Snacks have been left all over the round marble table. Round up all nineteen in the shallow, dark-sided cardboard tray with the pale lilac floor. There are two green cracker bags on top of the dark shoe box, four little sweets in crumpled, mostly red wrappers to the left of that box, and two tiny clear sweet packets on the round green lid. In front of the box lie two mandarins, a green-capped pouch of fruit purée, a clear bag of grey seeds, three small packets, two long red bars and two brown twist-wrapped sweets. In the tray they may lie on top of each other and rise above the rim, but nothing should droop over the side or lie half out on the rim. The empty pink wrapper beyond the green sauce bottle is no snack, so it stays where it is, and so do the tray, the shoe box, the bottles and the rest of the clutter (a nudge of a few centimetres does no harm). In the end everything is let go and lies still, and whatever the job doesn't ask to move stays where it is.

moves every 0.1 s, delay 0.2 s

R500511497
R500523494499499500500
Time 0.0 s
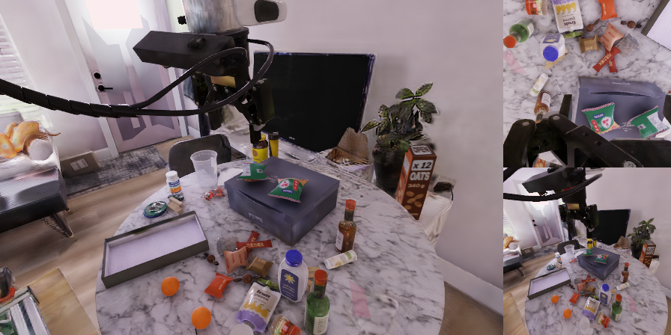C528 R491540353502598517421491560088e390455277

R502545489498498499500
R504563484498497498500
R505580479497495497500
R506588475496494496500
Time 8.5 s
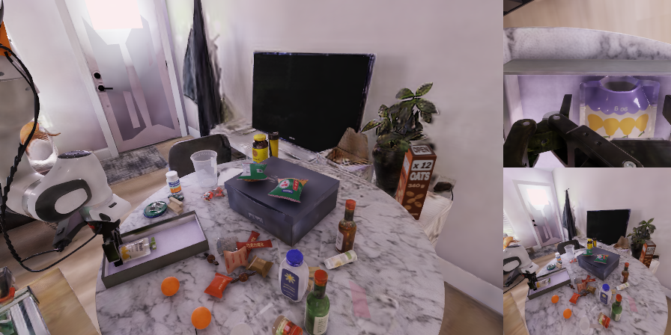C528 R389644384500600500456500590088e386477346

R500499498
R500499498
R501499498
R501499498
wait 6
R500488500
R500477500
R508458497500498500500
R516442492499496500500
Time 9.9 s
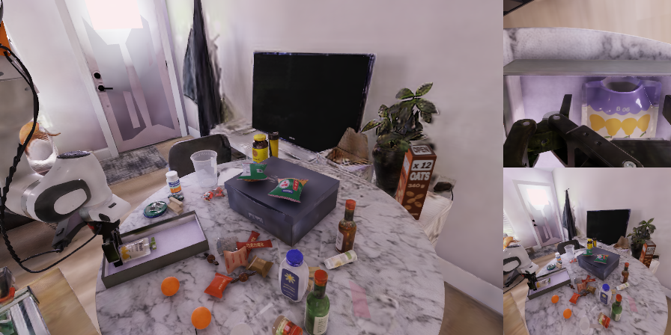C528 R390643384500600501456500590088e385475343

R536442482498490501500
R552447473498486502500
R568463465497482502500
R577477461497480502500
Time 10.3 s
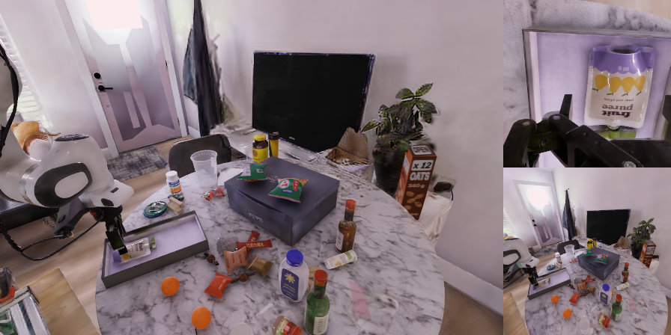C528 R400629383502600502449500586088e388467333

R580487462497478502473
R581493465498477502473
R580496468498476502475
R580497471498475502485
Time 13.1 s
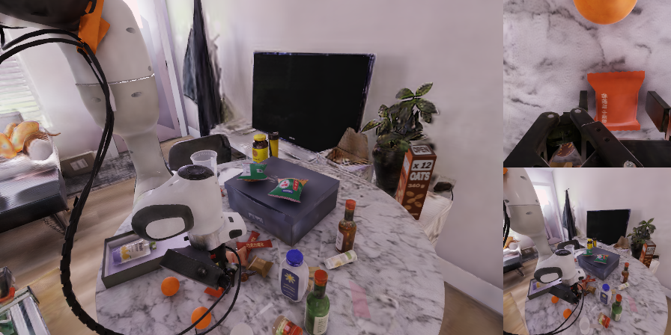C528 R469645356500600500410500544060e434479333

hold
R500498500
R499497500
R499497500
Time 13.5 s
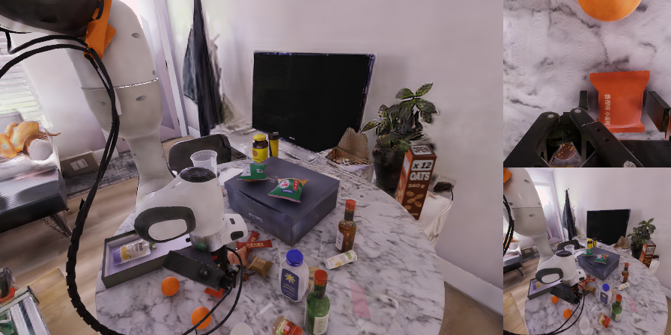C528 R470646356500600500410500544060e435480334

R499497500
R499497500
R499497500
R499497500
R499497500
R499498500500500500460
R499498499500500500460
R499498499500500500460
R498499498500500501460
R498500497500500501460
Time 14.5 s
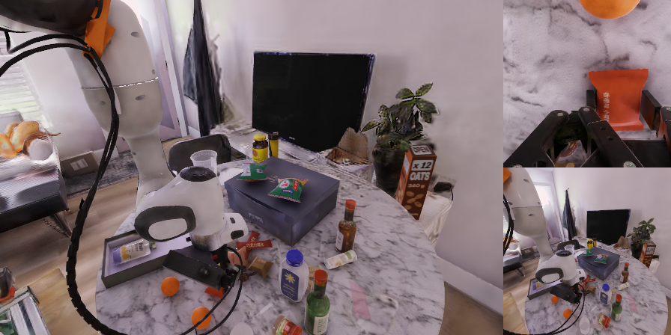C528 R470645357501600500410500543046e435480334

R498500497500500501460
R498489498500500501460
R499477499
R495455503500504500490
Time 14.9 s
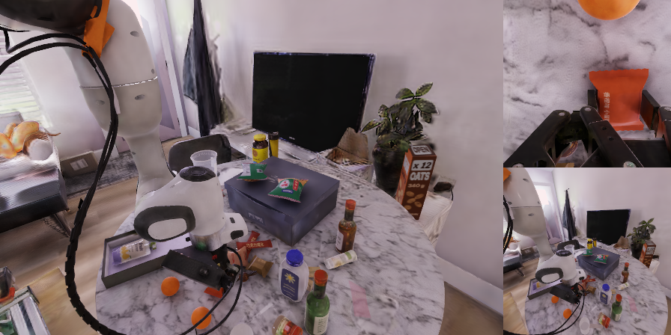C528 R470645356500600500410500544046e433478333

R490436507499507501490
R472429523500515501490
R453429538500522501490
R435448549500528502490
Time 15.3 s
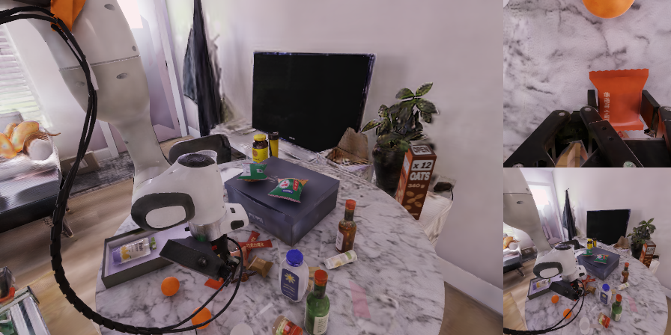C528 R470633358501600500412501548046e424471329

R427466553500531502490
R427486554499532501490
R432499554498533500490
R440519551497531500490
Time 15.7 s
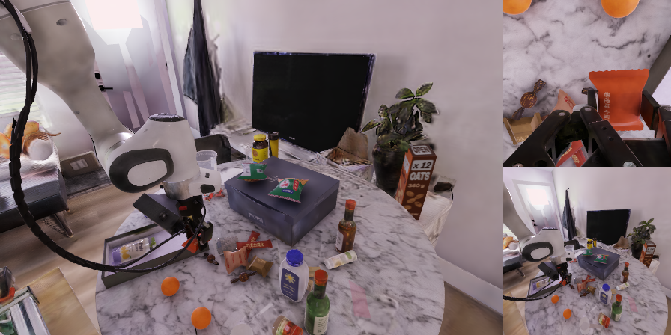C528 R450619375500600502429498570046e408463324

R448535551497529500490
R469555539497521499490
R487570527497514498490
R502568516497509497490
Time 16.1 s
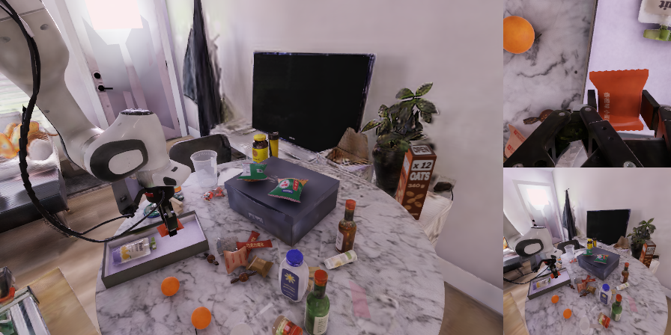C528 R430623389498600502449497586046e402466331

R510560510497506498490
R511545510499504498490
R509533512
R506521512
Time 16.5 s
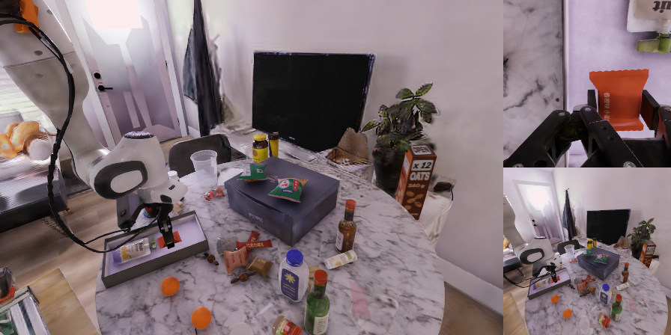C528 R429639390499600499455500589046e402475343

R505514511
R504510509
R504508508
R504508507
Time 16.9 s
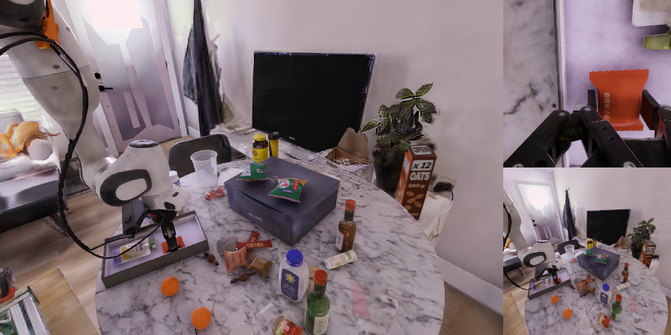C528 R429642391499600500456500590046e404479347

R504509507
R504509506500500500520
R503508504500500500520
R502505503500500500520
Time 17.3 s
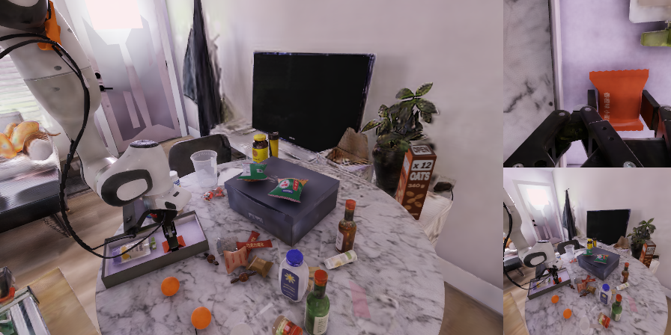C528 R430643392500600500456500590046e404479348

R501502501500500500513
hold
R499498500
R499497499
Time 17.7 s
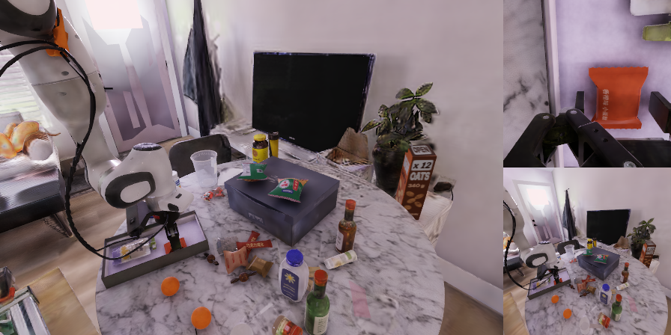C528 R431645393500600500456500590066e405481349

R499497499
R499498499
R499498499
R499498499
R499498499
R499498499
R499498499
R499498499
R499486499
R499475499
R502457496499507500500
R504442492498513500500
R510440486498527501500
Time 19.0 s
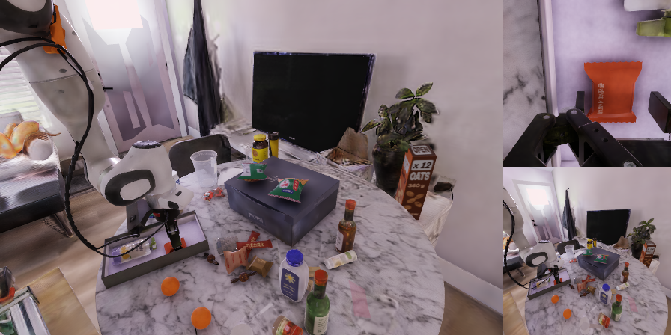C528 R432641394501600501457499590066e403478346

R513444481498537502500
R520459475498544502500
R525472473498547502500
R529485472498548502500
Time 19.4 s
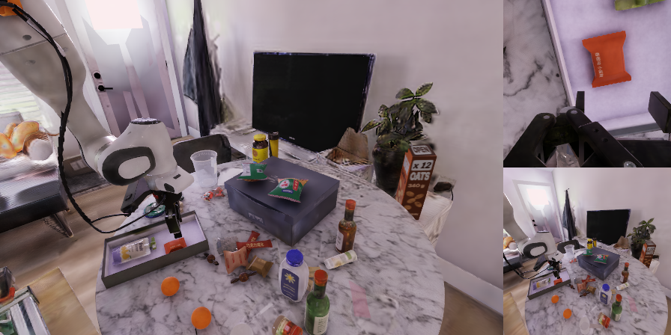C528 R438625392501600502486498599066e399469337

R530492474497549502500
R532499475497549502471
R533502478498550502471
R535514479498546501474
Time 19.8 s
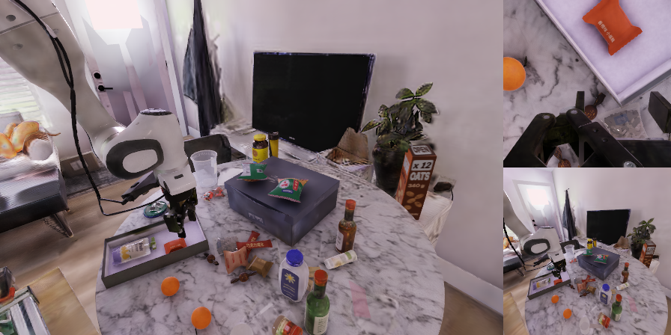C528 R448621385501600501533498594063e401466333

R538526479498542501484
R531535484497529501493
R524540493497517500500
R514541501497509499500
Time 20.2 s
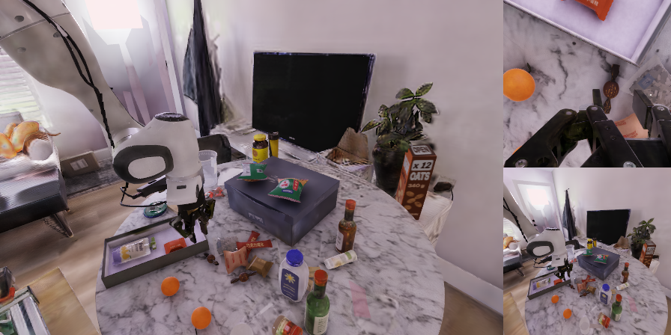C528 R457624377499600502569499573037e403469335

R509540505498503498500
R508538506498501498500
R508536505
R510531505
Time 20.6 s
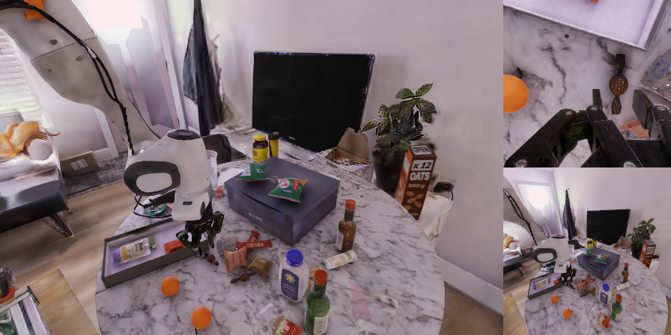C528 R458634376498600501574501567037e407475342

R510527505
R510521505
R509517504
R508512504
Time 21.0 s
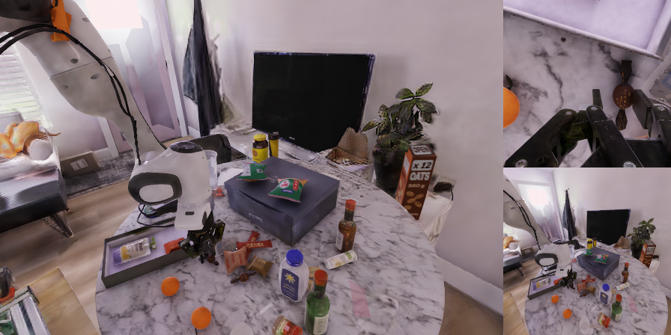C528 R459641376498600500574501567037e409480347

R507509504
R507507504
R507506504
R507506503
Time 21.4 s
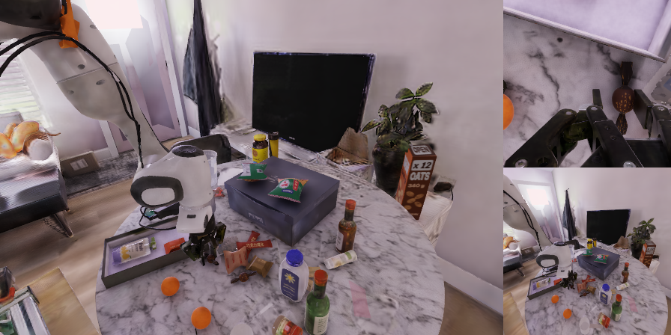C528 R459642377499600500574501567037e410481348

R506506502
R504505501
R502504501
hold
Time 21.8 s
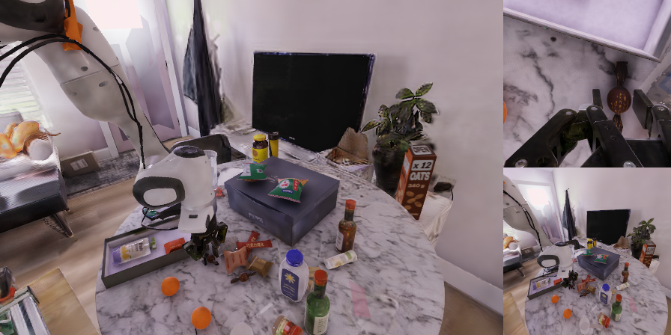C528 R461644377499600500574501567037e411482349

hold
hold
R499498500
R499498499
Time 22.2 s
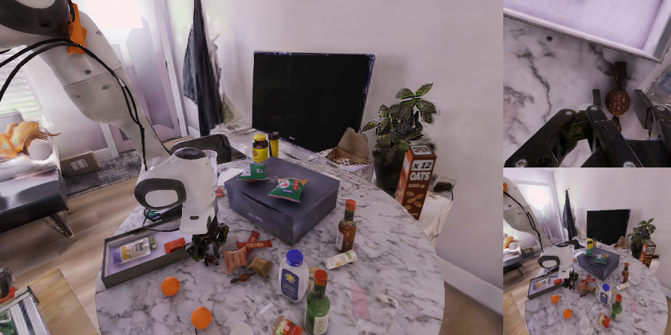C528 R461644378500600499574500567037e411483350

R499498499
R499498499
R499498499
R499498499
R499498499
R499498499500500500463
R499498499500500500463
R499498499500500500466
R499498499500500500476
R499498499500500500477
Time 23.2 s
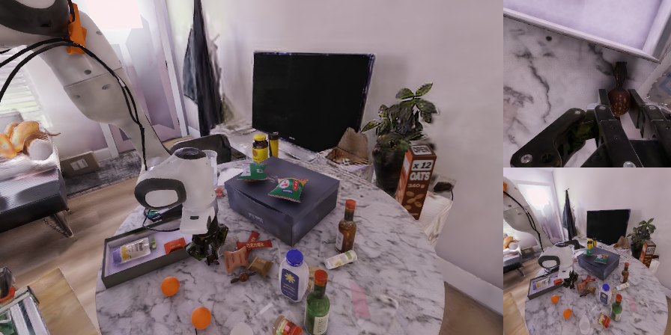C528 R461644378500600499574500567024e411483350

R499498499500500500477
R499485499
R499473499
R492451498500492500490
R482434498499484501490
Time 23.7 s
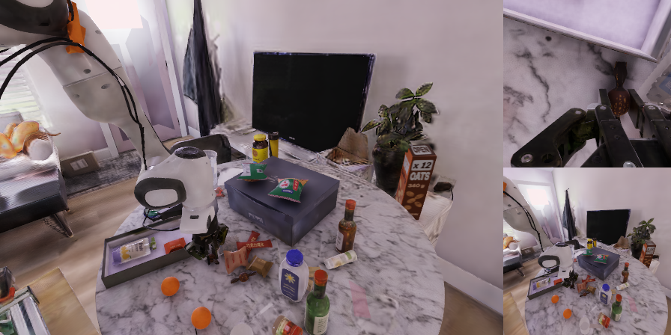C528 R462642378501600500573499568024e409481348

R455431496499473503490
R432435494499464504490
R415453491499458505490
R408469488499456505490
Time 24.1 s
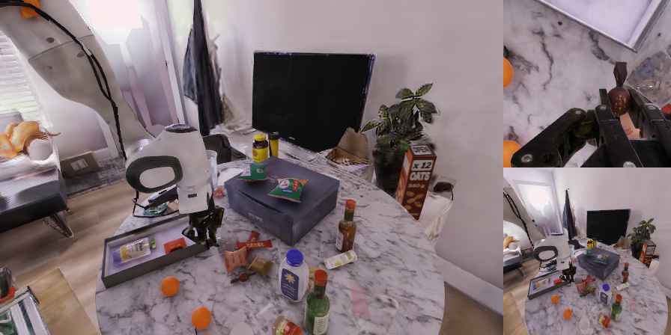C528 R458625379504600500553498585024e403470337

R410485486499454504490
R416493487499452502490
R420505489500452501490
R419514492501451500490
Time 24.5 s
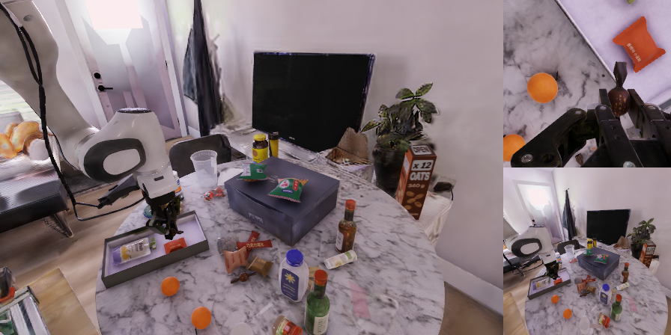C528 R430618377500600499507501600024e398461322

R435534495500460499490
R453550496500469499490
R479555497499481498490
R498555498497490498490
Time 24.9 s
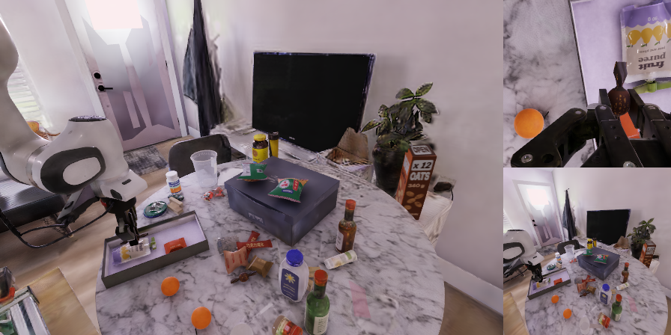C528 R406622376498600502464497593024e394461323

R506546502497496499490
R506537507
R503526508
R500518508
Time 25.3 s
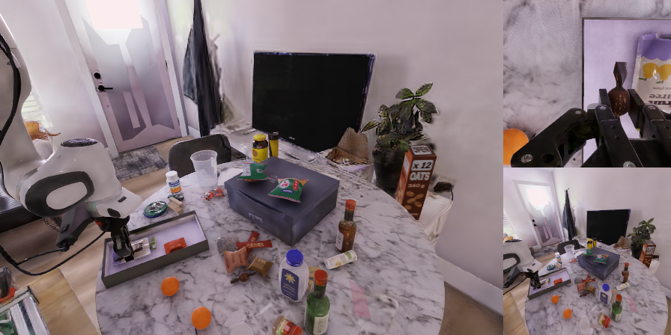C528 R406634374500600501456499590024e394467334

R498513507
R498510506
R499510505
R499510505
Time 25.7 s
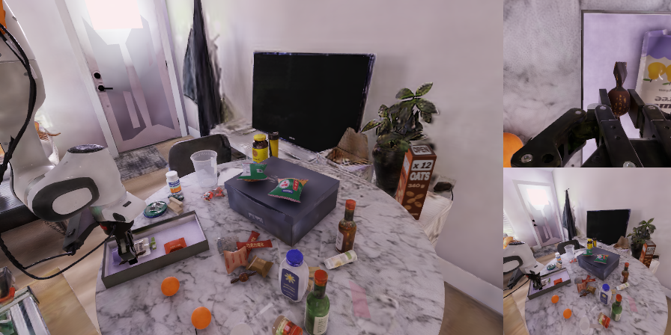C528 R406636375500600501456499590024e396470339

R500509504499501500514
R500508503499500500513
R500505501499500500513
R501502500500500499506
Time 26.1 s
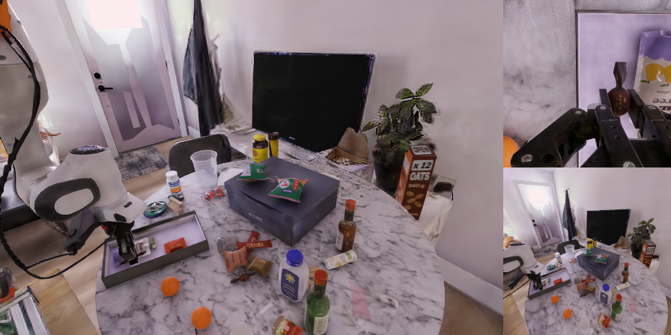C528 R406638376500600500456500590030e396471340

hold
R501498500
R500498499
R500498499
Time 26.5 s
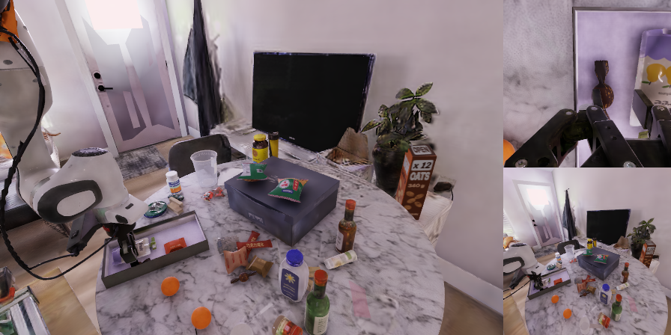C528 R406639376500600500456500590036e396473342

R500498499
R500498499
R500498499
R500498499
R500498499
